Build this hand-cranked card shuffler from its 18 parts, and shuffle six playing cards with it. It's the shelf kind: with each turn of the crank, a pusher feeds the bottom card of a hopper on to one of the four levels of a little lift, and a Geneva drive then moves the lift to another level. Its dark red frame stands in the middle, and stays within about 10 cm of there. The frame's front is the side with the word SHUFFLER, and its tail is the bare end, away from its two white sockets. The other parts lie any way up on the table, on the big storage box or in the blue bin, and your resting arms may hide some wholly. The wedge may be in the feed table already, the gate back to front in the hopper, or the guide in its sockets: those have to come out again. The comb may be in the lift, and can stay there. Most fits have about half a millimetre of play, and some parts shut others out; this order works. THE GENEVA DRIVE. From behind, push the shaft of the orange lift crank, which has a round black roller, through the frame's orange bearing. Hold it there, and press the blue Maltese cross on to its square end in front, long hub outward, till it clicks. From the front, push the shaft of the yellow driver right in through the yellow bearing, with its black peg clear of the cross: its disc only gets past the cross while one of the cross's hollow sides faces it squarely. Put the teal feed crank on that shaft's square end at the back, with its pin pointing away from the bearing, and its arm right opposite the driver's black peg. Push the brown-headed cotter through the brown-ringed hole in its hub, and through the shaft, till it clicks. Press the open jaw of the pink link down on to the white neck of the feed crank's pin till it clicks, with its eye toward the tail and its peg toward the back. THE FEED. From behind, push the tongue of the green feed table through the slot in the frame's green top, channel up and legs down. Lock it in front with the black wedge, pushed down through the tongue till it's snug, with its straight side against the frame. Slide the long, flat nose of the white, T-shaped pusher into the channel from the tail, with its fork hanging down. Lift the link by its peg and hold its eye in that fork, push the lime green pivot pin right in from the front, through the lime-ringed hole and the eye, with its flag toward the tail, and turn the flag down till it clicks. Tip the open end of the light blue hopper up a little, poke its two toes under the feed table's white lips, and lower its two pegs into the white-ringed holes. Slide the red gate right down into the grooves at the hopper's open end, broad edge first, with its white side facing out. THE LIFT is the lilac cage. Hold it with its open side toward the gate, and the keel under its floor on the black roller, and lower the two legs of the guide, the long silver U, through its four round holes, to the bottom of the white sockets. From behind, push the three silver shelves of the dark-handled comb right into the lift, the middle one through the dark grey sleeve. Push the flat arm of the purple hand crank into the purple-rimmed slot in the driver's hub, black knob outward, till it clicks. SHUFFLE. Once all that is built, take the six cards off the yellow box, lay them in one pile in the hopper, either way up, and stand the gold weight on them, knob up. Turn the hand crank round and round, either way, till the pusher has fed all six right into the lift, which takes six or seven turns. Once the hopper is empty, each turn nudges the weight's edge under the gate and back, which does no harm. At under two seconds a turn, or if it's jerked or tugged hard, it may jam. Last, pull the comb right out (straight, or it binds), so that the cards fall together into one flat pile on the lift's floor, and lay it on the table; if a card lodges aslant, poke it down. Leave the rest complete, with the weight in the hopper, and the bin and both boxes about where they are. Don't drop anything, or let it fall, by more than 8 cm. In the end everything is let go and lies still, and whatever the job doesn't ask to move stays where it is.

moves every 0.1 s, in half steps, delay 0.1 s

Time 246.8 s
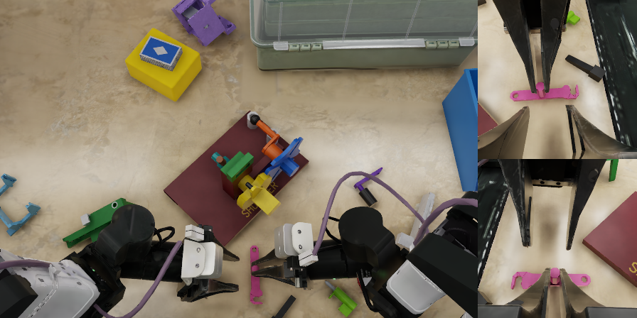C570 R505706279403525497497501600020 L501703277595530496498496400043

R568500496490502493500 L514484521509492491500
R569500503485512481500 L509486516508494493500
R561504505478522468500 L507490513505496496500
R557500528481550451500 L506494510
R565500557486578436500 L504498509
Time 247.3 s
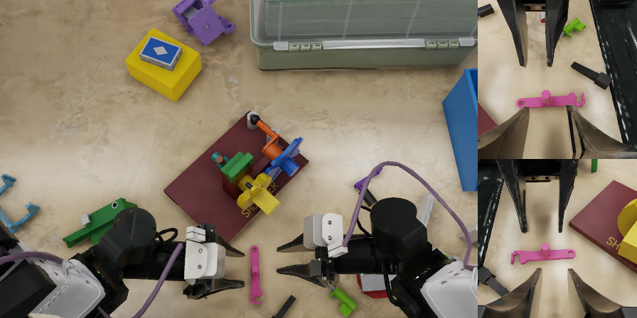C570 R515701282404529505506501600029 L503702278596527499499500400043

R572478573495598436524 L502498508
R586462568501606439524 L503500506
R589446559504600454517 L503498506
R584428554510590469500 L503498504
R569446553508570477500 L503496504
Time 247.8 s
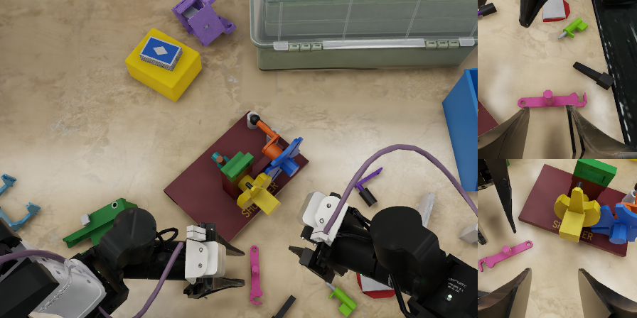C570 R523688292425546548547486587053 L503702279596527500500499400043

R552464551504554484500 L503496504
R536486539499538488500 L503496504
R523490526498524495500 L503498504
R513486518500518500500 L500498500
R508482515501514503500
